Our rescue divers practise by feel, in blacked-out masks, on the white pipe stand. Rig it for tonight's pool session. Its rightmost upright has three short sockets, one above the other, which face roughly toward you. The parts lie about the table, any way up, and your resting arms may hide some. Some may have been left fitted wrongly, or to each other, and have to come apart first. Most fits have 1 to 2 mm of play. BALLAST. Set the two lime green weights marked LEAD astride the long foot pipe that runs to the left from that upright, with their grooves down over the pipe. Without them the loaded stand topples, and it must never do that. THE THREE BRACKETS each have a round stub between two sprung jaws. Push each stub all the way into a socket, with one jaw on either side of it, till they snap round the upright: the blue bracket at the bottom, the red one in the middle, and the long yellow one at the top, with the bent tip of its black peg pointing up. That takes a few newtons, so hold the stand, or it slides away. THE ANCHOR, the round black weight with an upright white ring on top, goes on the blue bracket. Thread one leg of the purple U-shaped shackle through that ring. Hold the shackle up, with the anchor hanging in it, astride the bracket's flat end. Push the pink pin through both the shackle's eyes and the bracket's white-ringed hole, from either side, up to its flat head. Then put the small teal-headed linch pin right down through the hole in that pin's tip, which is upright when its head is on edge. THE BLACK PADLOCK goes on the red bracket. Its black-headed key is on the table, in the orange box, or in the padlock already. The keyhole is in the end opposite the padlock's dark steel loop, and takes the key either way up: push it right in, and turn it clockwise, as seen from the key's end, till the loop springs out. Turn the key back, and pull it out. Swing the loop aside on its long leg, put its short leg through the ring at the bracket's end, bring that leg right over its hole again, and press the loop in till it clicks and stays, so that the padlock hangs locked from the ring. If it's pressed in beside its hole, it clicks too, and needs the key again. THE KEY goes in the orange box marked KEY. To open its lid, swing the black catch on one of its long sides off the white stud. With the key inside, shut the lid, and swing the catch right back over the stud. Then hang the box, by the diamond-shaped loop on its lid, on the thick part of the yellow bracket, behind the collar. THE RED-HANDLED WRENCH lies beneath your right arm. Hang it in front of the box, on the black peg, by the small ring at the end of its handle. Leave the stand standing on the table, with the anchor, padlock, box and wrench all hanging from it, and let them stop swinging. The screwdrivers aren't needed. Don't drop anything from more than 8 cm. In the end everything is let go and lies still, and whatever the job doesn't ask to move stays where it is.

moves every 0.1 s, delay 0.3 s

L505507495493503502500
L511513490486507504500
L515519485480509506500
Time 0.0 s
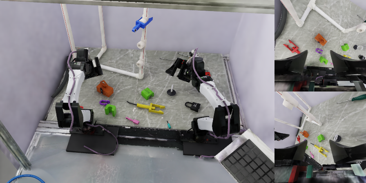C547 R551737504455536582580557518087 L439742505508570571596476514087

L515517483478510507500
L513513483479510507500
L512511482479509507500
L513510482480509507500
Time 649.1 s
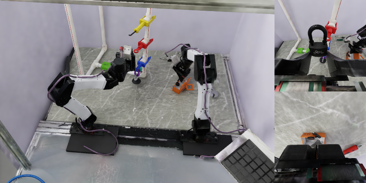C547 R571781531475594524566498575000 L491724523525502597597499475053

R489506489
R487503489
R488499492
R489497492
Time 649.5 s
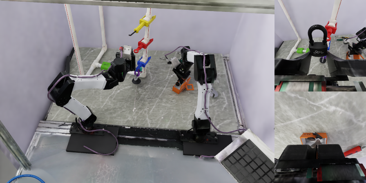C547 R571784529476594522566499575000 L491724523525502597597499475053

R489495493503501501500
R490494493503501501500
R490492495504501501500
R492491497504501501500
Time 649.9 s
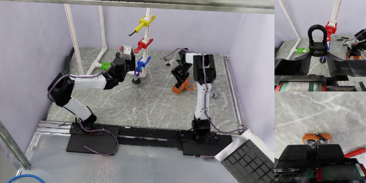C547 R569786527476595521566500576000 L491724523525502597597499475053

R493492497504501501500
R494492497503501501500
R494493496503500501500
R494493497
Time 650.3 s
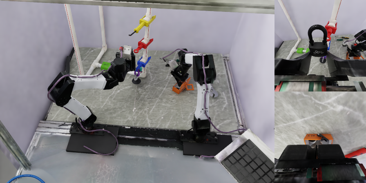C547 R568786527476595521566499575000 L491724523525502597597499475053

R496495499
R498499501
R500502500
R501503499
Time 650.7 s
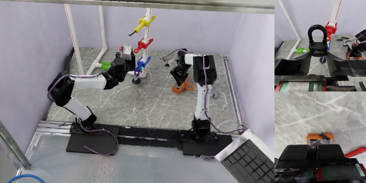C547 R567784526475594524565498576000 L491724523525502597597499475053

R501503499
R501502499
R501502499
R500502499
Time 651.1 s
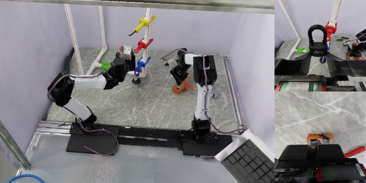C547 R567783526475594525566497575000 L491724523525502597597499475053

R500502499
R500502499
R500502499
R500495500 L500501500
R500490500
R500485501
R499482502
R499479505
R499479505
R499479504
R499478505
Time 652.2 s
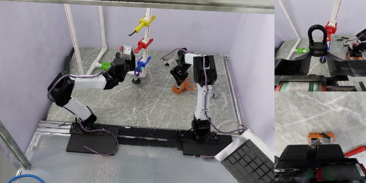C547 R567782525476594523566499575000 L491724523525502597597499475053

R499478505
R499480505
R499483504
R499485504
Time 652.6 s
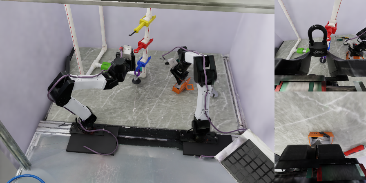C547 R567780525476594522566499575000 L491724523525502597597499475053

R499485505503500501500
R499484506503500501500
R498484506503500501500
R499486505503500501500
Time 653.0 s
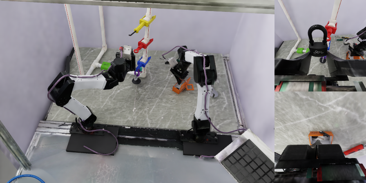C547 R567779525476595521566500575000 L491724523525501597597499475053

R499490503
R499495500
hold
hold
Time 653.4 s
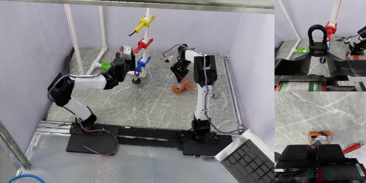C547 R567776526475594524566498575000 L491724523525501597597499475053

R499502500
R499502501
R499502501
hold
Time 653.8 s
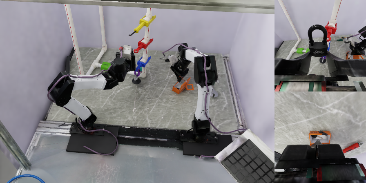C547 R567775526475594524566498575000 L491724523525501597597499475053

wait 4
R496487500502500502533
R492473500503500504533
R491467499504500505527
R482460495508500509500
R474459490512500514500
R475468488510500513500
R471472487511499515500
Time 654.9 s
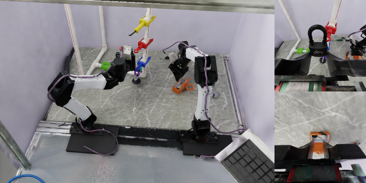C547 R565769528472592528566498575033 L491724523525501597597499475053

R468476491511499516500
R472484493509499514500
R469478495510497516500
R467473497512497517500
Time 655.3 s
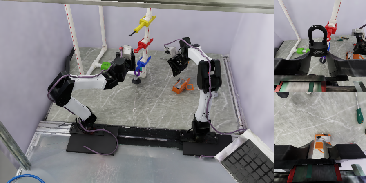C547 R558757525460583538567498575033 L491724523525501597597499475053

R471477497511497515500
R467473496512495516500
R465470498512494517500
R468473499511495516500
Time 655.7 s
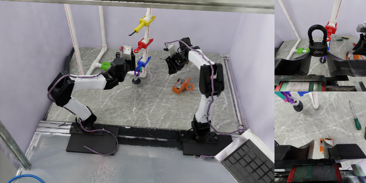C547 R549750523448573545565500576033 L491724523525501597597499475053

R466471498511494517500
R465469497511493517500
R466470497510493516500
R465468497510492516500
